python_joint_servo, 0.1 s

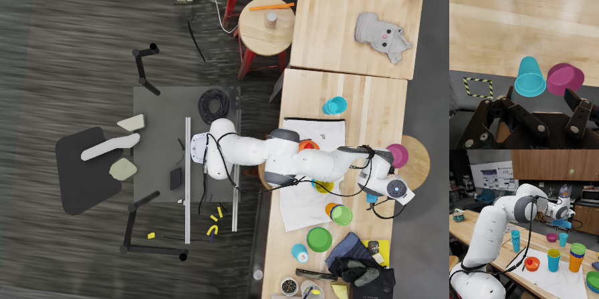R joints -4 29 -9 -90 12 135 -19, 746 -142 170, 27 2 -96, -1 100 1, 88. Camera 54 -4 2015, -2 0 -100, 100 0 -2
arm.servo_j([-0.070, 0.511, -0.162, -1.563, 0.207, 2.361, -0.336])
arm.gripper.move(0.088)

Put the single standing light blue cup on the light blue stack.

arm.servo_j([-0.082, 0.581, -0.163, -1.471, 0.211, 2.358, -0.334])
